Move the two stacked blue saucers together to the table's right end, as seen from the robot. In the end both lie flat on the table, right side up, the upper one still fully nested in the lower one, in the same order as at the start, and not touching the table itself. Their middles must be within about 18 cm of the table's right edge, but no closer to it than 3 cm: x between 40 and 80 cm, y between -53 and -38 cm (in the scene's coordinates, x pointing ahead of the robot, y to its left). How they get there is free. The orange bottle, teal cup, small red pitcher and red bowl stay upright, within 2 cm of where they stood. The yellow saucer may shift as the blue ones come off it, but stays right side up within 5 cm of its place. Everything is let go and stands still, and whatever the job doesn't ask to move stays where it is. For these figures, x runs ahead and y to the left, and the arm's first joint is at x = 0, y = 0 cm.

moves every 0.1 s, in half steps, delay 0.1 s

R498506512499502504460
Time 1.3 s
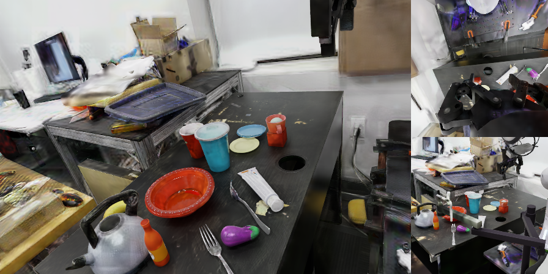C527 R555532372512597519433522429087e653442309

R494512523496506505460
R488526549494510511460
R484536573491516516460
R486540582489516515460
R487544590489516515465
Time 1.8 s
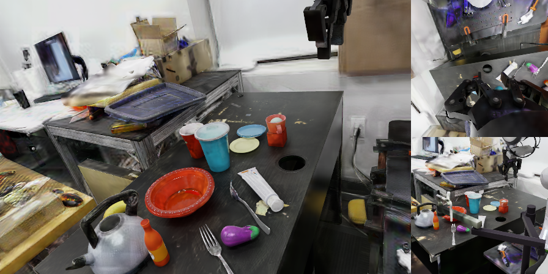C527 R553535377507598516428516432049e651440311

R484544592489516515475
R481546595489516515485
R487534571491510509495
R484534573490510511500
R479532577489512513500
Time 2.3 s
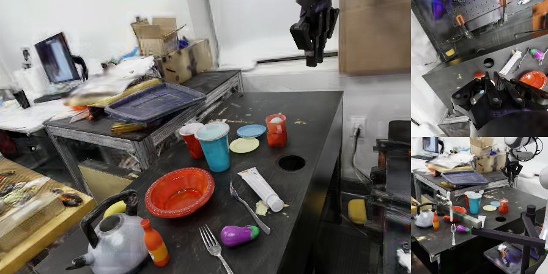C527 R551543391498600510421505439018e641435318

R477534589488516517500
R482528572489512513500
R483532577489512513500
R479534582491512514500
R477538594490514518500
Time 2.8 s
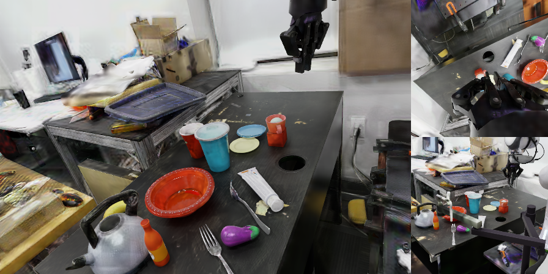C527 R548549404488599504415492448018e632431328

R484530575492510512500
R482534578490510511500
R477536583491512514500
R472538592490514518500
R478532573492510512500
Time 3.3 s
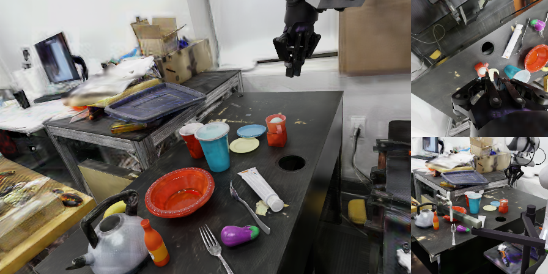C527 R545555417478598499412480457018e623429339

R479536577492510512500
R475538582493510515500
R471542594492514516500
R479534577494510511500
R479542577494510511500
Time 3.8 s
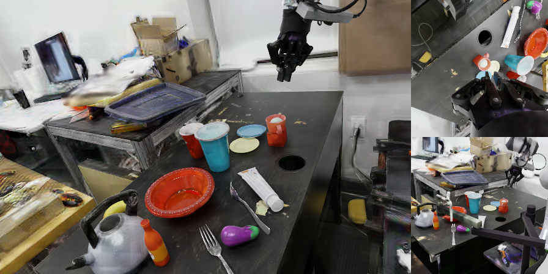C527 R543561429468595496411469467018e612431350

R476550578493512515500
R474558584492514518500
R484546568494510513500
R486556567492508512500
R484562562491508514500
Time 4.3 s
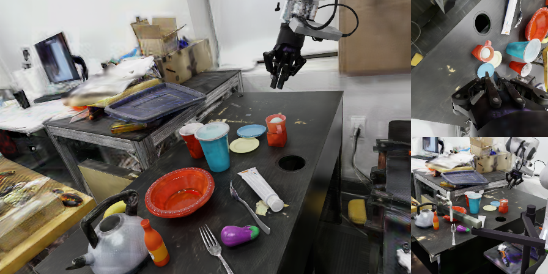C527 R540570439460592495411460476018e600435361

R482570568490510518500
R486556554492506512500
R485562550492504510500
R484562543494504511500
R480562540496504513500
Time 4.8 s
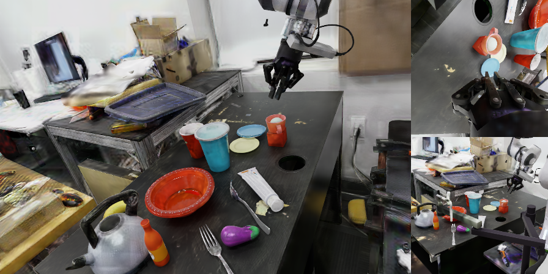C527 R539580447455589494413454483018e592441369

R484554535496502511500
R488548530497502509500
R489538526497502509500
R489530522497502509500
R489524520497500509500
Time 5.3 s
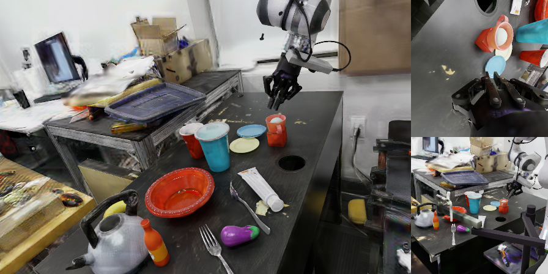C527 R537590450452587493414451487018e586448377

R490520518499500508500
R490516518499500508500
R491514516499500508500
R491514514499500508500
R493514515499500508500
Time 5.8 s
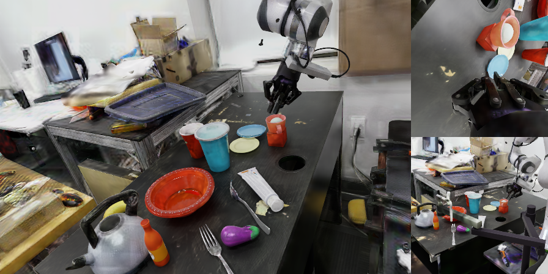C527 R537594451450586493414450488018e585450380

R494510513499500508500
R494504513500500506500
R492500512500498506500
R492496512500498506500
R492496510500498506500
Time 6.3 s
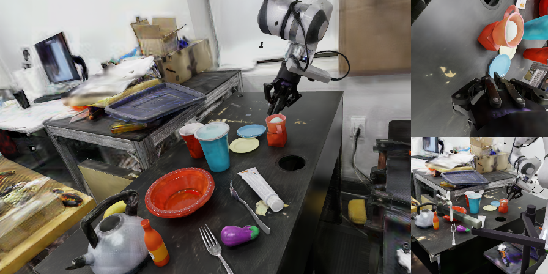C527 R537596452450586493414449489018e584451381

R494498511500498506500
R495498509
R498500506
hold
hold
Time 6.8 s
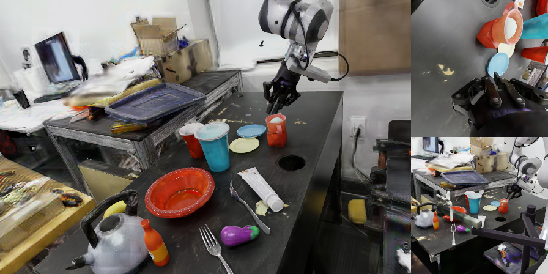C527 R536595453447585493416447488018e585452382

hold
hold
hold
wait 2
R492510497
R485522495
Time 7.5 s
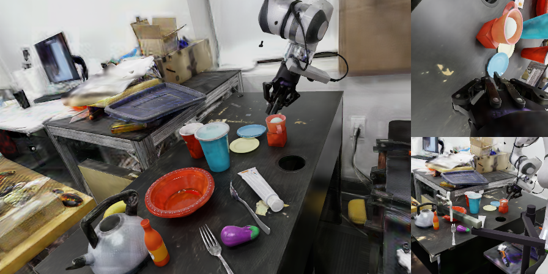C527 R536595453447585493416447488018e584453383

R475538492
R471548492
R476546496
R482542503
R487536506
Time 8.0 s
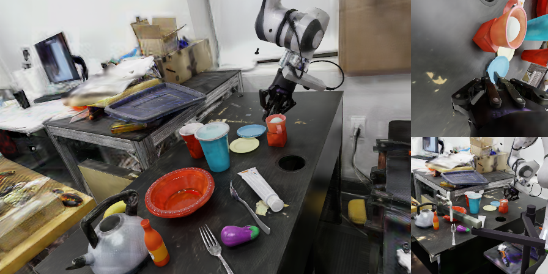C527 R531601450446584491417445489018e582456384

R489530509504502495500
R489528507504502495500
R493522508504502495500
R496518507504502495500
R496514507504502495500
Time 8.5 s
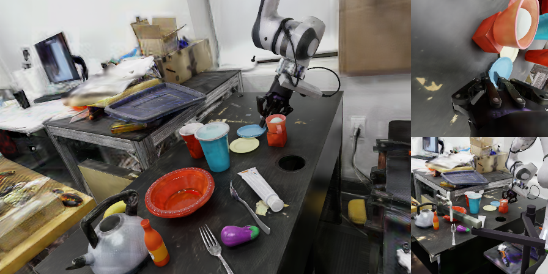C527 R528605450446584491417445489018e580459386

R496514507506502496500
R494512504506502496500
R494514504504500495500
R496514505
R498514506504500495500
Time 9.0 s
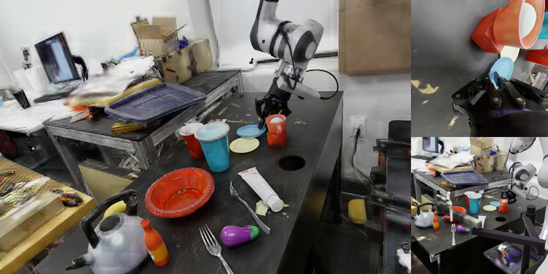C527 R527606450446584491417445489018e579460387

R499514504504500495500
R501512503504502495500
R501512503504502495500
R503512503504500495500
R503512503504500495500
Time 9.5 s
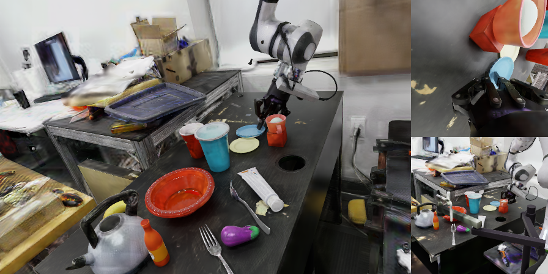C527 R526607450445583492417445489018e578460387

R503512503504500495500
R504512501502500494500
R504512501
R504512499
R504512499
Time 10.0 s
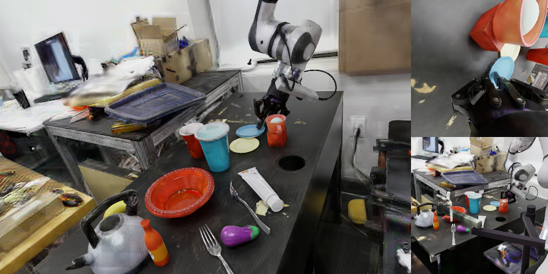C527 R526607451446584493417446489018e578460387

R505512497
R505512497
R505512497
R505512497
R505512497501500496481
R505514497501500496481
R505512497499500497484
R503510497499500497490
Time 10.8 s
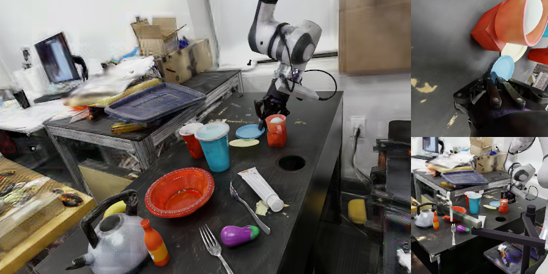C527 R527607451447584493416446488010e578461387

R501496496499500502490
R503482499498500506490
R504458501498500512490
R505434504496500520490
R509412509496500526490
R515394513494500530491
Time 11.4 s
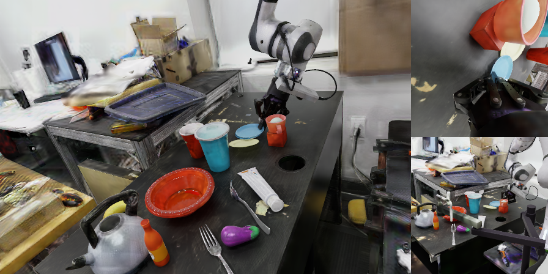C527 R526605452444583493418444489007e580460387

R515396511495500528492
R514406503496500524493
R509426492496498518494
R504442482497498514494
R501452479496498511494
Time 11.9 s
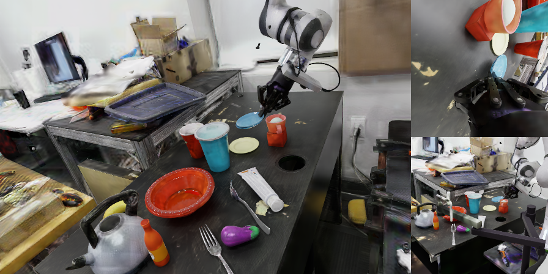C527 R528597456437577493423437490006e585456387

R500456481497498509494
R501456484497498509494
R501456484497498509494
R502458488499498508494
R504468493500498506494
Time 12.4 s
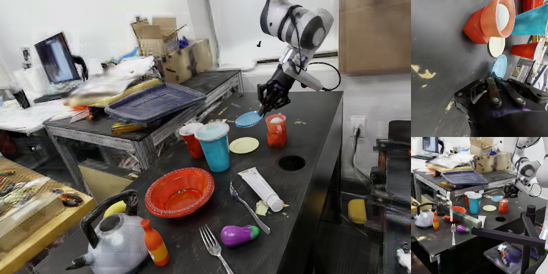C527 R528594454435575491425434490006e586455386

R505480497
R503492499
R503504499
R500508500
R497510501
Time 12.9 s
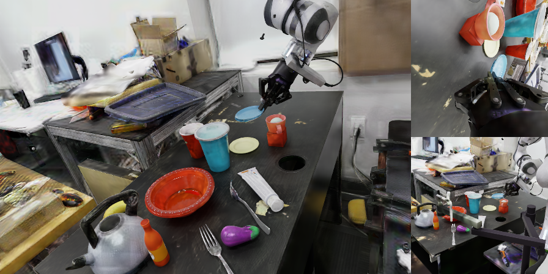C527 R529590453433574491427433490006e588452385

R497508503
R497508503
R497508503
R497508503
R497508503
R496506505
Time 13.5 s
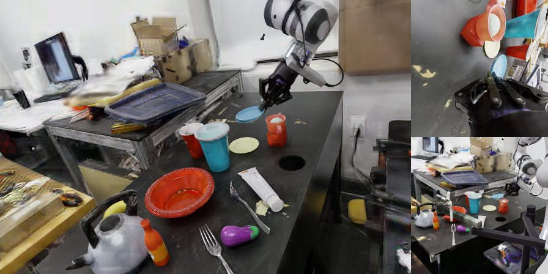C527 R529591453433574491427433490006e588452385

R496504505
R496502505
R497500503
hold
hold
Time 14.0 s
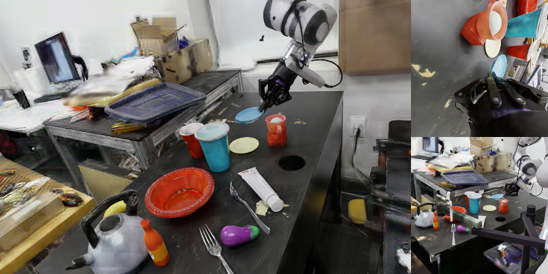C527 R529591454434574491427433489005e588453385

hold
R509498509500504500494
R520496521500506500494
R538494544500512500494
R556492565499516502494
R563492571497518501494
R566492575497518503494
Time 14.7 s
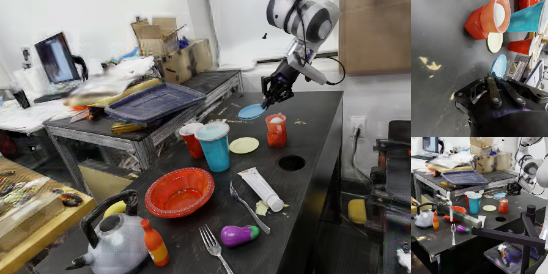C527 R533591459434575494426433492005e589453386

R566494575497518503494
R563494576497518503494
R546496558497512503494
R544498557497512503494
R549500561497514503494
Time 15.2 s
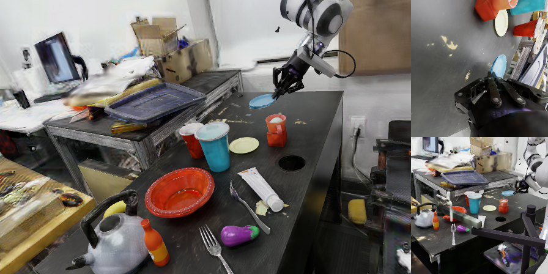C527 R545589472433574501426433499005e593455390

R557500570497516503494
R547500556497512503494
R548506558496514505494
R549514563496514505494
R554520571496516505494
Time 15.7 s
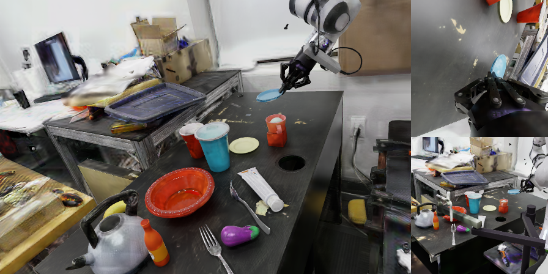C527 R555590484433573507427432505005e595459395

R544518559497514503494
R542528558497514503494
R537534554499512504494
R535536554498512506494
R525528544498510506494
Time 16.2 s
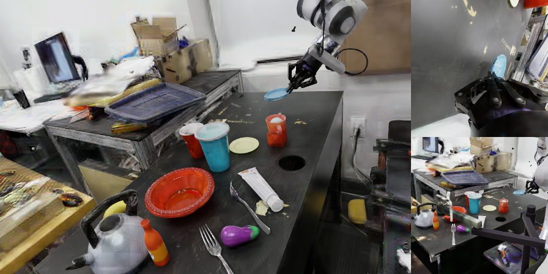C527 R563595493434574511427433510005e597465400

R522526541498510506494
R517522537500510506494
R514518534500510506494
R511514531500510506494
R508512526500508506494
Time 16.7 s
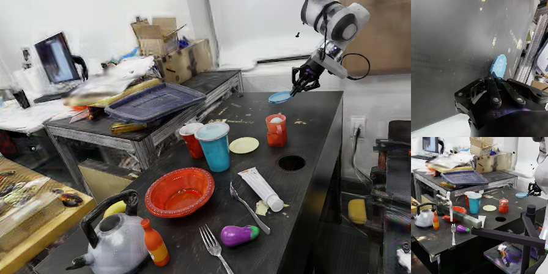C527 R567600497434574512427433513005e598470404

R505512523500506506494
R504512518500506506494
R503514516500506506494
R501514515500506506494
R500508513500506506494
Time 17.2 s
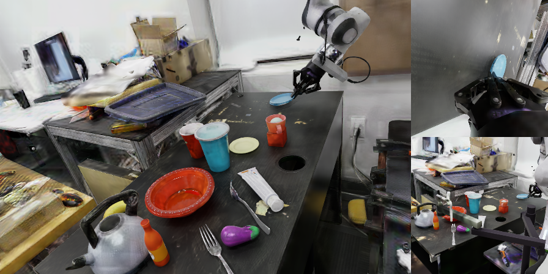C527 R568604499434574513427433514005e598473406

R498502512502504507494
R501500511503504505494
R501500511503504505494
R501500511503504505494
R501500511503504505494
R501498509
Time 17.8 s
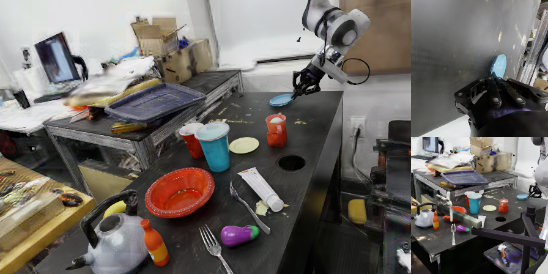C527 R568605499433573514428432515005e599474406

R500498506
hold
hold
hold
R499498497500500500514
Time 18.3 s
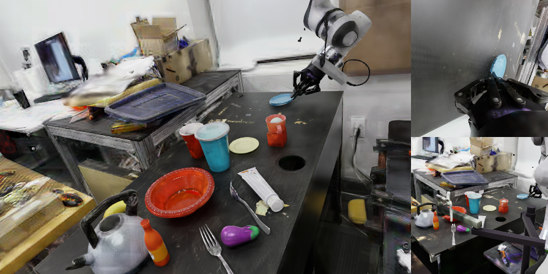C527 R568605501432572515430431515005e599475407

R501500498500500500513
R501500498498500499513
hold
R508492496
R515486494
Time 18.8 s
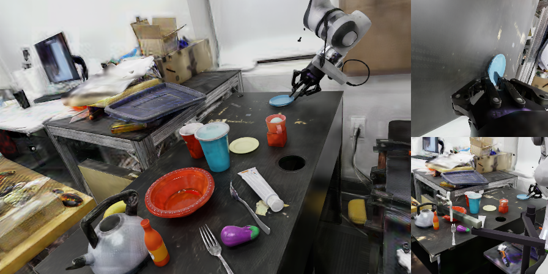C527 R568605501432572515430430515019e600475407

R526472492
R533458490
R539432485
R543410478
R541404472
R536406468
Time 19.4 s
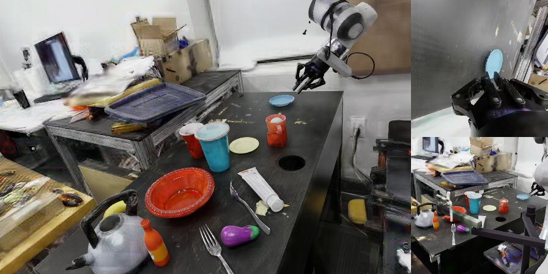C527 R574596503432571516430430513019e602470405

R527426465
R518446464494500500500
R511470466492500499500
R508484469492500497500
R507492473492500497500
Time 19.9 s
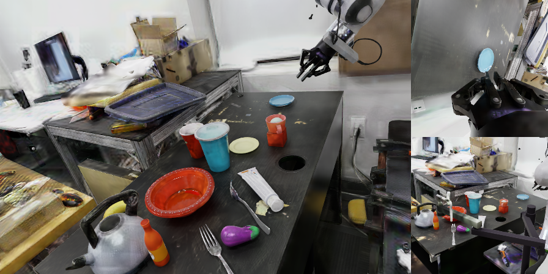C527 R577587501431571517430429513019e604464401

R506492477492500497500
R505492478494500498500
R505490478494500498500
R504490482
R503490486
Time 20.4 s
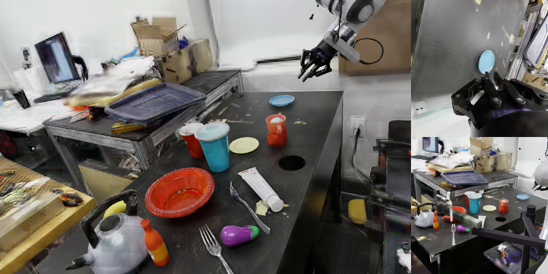C527 R578587499432572515430430514019e604463401

R501492492
R499498496
hold
R497504501
R499504504
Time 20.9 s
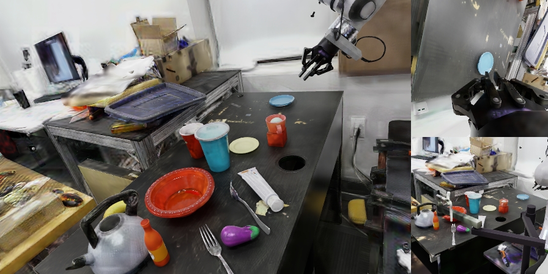C527 R578585498432572515430430515019e605461399

R499504504
R501504504
R501504504
R501504504
R501504504
R501504504
R501504504
R501504504
R501504504
R501504504
R501504504
R501502504
R501502504
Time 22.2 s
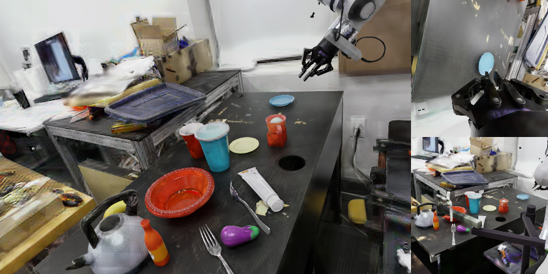C527 R578586498432572514430431515019e604461400

R499500504
hold
hold
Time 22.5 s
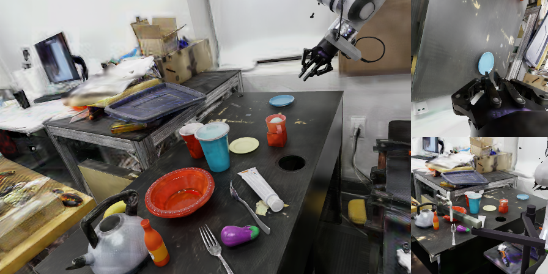C527 R578586498432572514429431515019e604462400

done
